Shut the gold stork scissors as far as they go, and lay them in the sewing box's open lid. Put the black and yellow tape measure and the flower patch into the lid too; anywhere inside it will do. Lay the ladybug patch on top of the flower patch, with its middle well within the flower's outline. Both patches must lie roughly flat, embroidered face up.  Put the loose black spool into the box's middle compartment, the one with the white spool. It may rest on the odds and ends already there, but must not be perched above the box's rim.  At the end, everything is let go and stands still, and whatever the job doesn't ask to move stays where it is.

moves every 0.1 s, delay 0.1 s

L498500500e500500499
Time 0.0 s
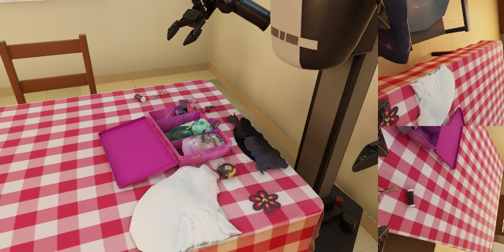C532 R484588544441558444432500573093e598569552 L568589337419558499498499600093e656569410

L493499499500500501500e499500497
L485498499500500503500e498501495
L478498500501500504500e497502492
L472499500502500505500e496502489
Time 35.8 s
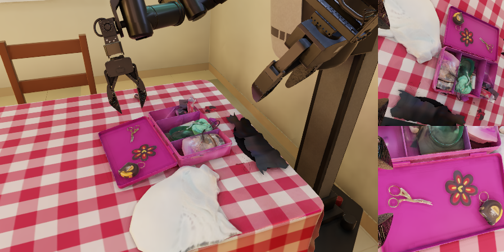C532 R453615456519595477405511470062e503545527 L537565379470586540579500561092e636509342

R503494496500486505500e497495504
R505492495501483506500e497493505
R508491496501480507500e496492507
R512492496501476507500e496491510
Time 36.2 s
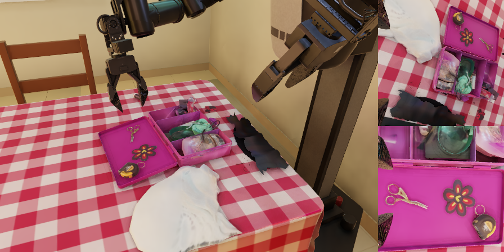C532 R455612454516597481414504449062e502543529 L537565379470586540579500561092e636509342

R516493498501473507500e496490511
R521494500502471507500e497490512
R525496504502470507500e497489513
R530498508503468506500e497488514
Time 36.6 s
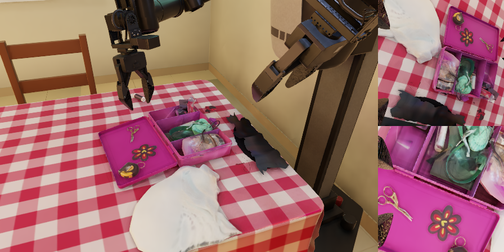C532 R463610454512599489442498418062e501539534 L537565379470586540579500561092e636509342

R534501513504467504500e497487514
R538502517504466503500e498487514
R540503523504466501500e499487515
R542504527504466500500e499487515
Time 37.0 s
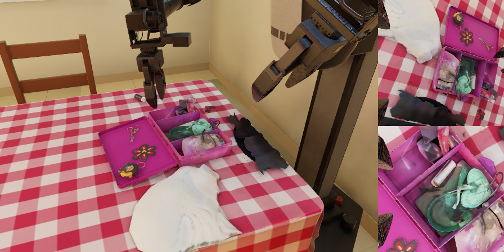C532 R479610460511599500489501401062e500534540 L537565379470586540579500561092e636509342

R543504532504467499500e500488515
R544504536504468497500e501488515
R542503538504469496500e501489514
R541502539504471495500e502490513
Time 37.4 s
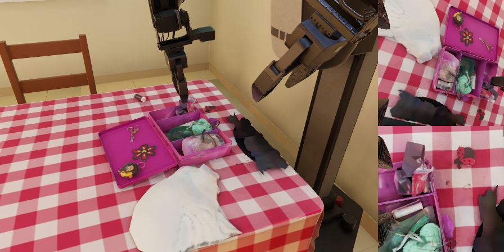C532 R500612476512599512541506409062e501529547 L537565379470586540579500561092e636509342

R538500540504474494500e502490513
R536499539503476494500e503491513
R531498537503478494500e503492512
R528497533502480494500e503493510
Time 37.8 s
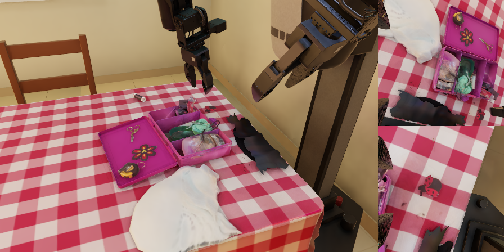C532 R513612490515597520568504426062e502526551 L537565379470586540579500561092e636509342

R523496529502484494500e503494509
R518497523501488495500e502495507
R513498517501491497500e502497505
R507498510501494499500e501498503
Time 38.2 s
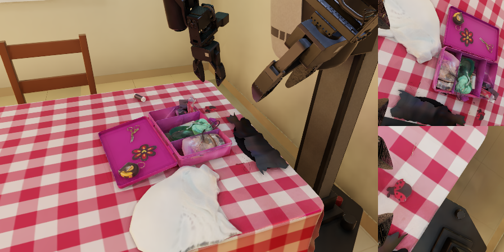C532 R521610499518595525580500440062e503524554 L537565379470586540579500561092e636509342

R503499504e500499501
hold
hold
hold
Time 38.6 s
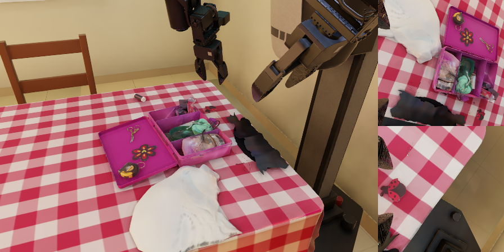C532 R522610500518595525582500442062e503525554 L537565379470586540579500561092e636509342

hold
R499507500e501504500
R497525499499501500500e503515497
R497545498e505528494
R501555501e508535492
R507552504501502499500e510533493
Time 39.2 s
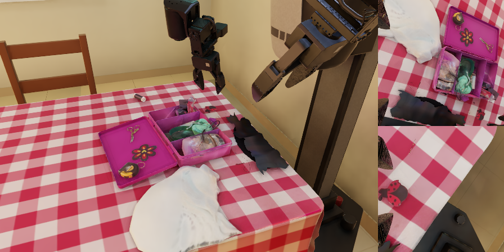C532 R520626501517596524581501442062e505531553 L537565379470586540579500561092e636509342

R508535504e509523496
R505515502e504511498
R501503499
R499500498
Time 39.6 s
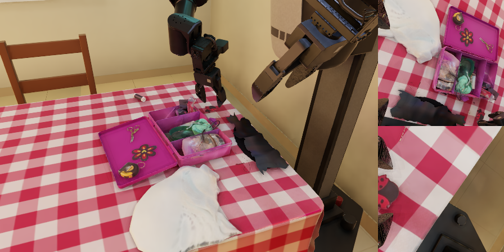C532 R522635502518595525580501441062e507538552 L537565379470586540579500561092e636509342

hold
hold
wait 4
R500502499
R500503499500502499500
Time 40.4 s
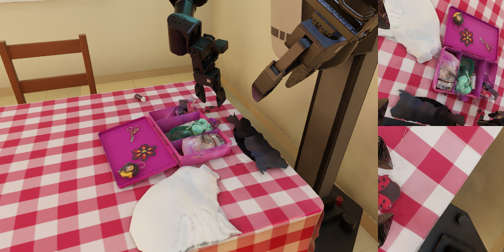C532 R522635501518595525580500440062e507539551 L537565379470586540579500561092e636509342

R500504499
R500504500500502500500
R500504500
R500504500
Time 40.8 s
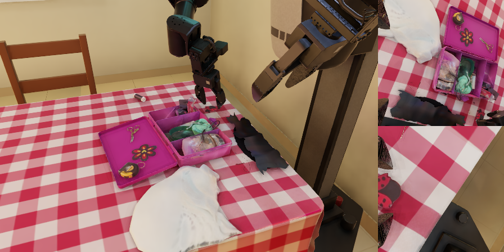C532 R522636501519595524579500439062e507539551 L537565379470586540579500561092e636509342

R499503500
R500503499
R499504500
R500504500
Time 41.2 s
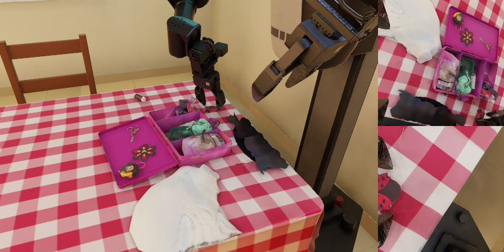C532 R522637501519595524579500438062e507540551 L537565379470586540579500561092e636509342

R500500500
hold
R500499500
hold
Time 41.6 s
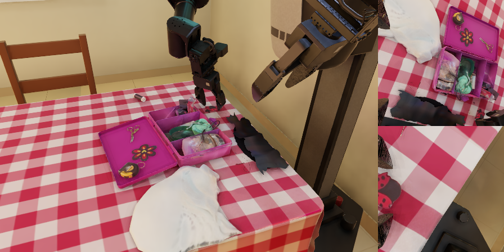C532 R522637501519595524579500438064e507540551 L537565379470586540579500561092e636509342

hold
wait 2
R500500501500500499493
R500499501500500499493
R499499500500500500488
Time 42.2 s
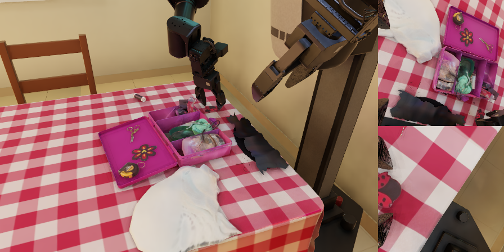C532 R522637501520595524579499438057e507540551 L537565379470586540579500561092e636509342

R500499500500500500491
R500499500500500500485
R501500500500500500488
R501500500500500500490
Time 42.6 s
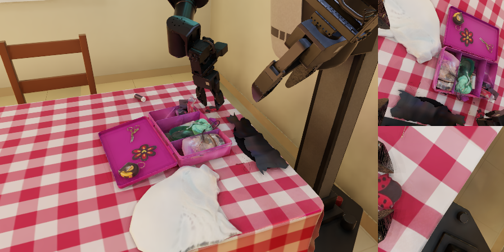C532 R522637501519595524579500438051e507539551 L537565379470586540579500561092e636509342

R500500500500500500490
R500500500500500500490
R500490501
R500480500
R498466498499508499490
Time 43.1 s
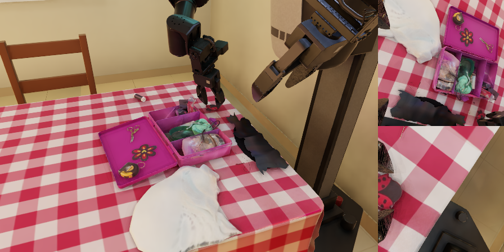C532 R522633501520595524579500438051e507537553 L537565379470586540579500561092e636509342

R498456497499516499490
R487452486500518500490
R480452473499518500490
R474460467499518501490
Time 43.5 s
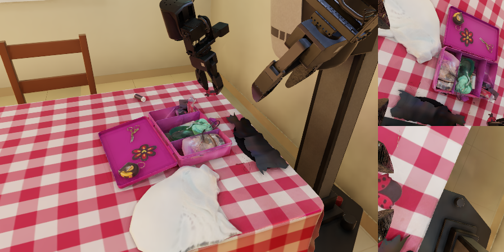C532 R518612494529594517557498418051e506529557 L537565379470586540579500561092e636509342

R475467468499518500490
R485482480499510500490e493488493
R493494493e496491496
hold
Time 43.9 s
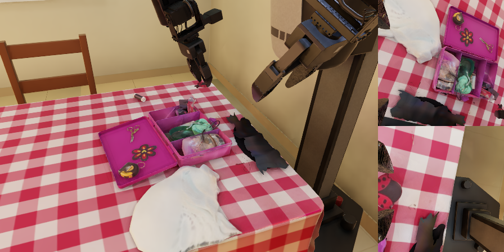C532 R513606488530594513547497412051e504525556 L537565379470586540579500561092e636509342

hold
hold
R495501494500502501490e499502497
R483504481499507503490e496505490
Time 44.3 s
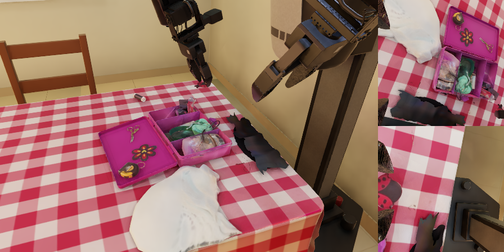C532 R511606486530595512545498411051e503526553 L537565379470586540579500561092e636509342

R469506462498512506490e494511480
R456507445496518508490e492517471
R449507431494524507490e493522464
R444505424492530505490e496525459
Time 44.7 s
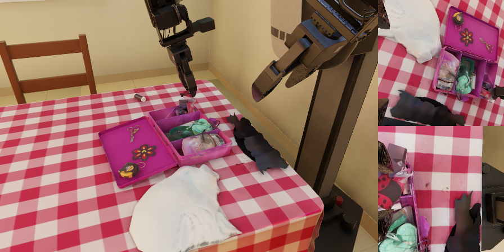C532 R492610463521598499516496401051e501533541 L537565379470586540579500561092e636509342

R445504422491534503490e500528455
R448506427492537499490e505530453
R456510435492538495490e509531452
R466516447494537491490e514529455
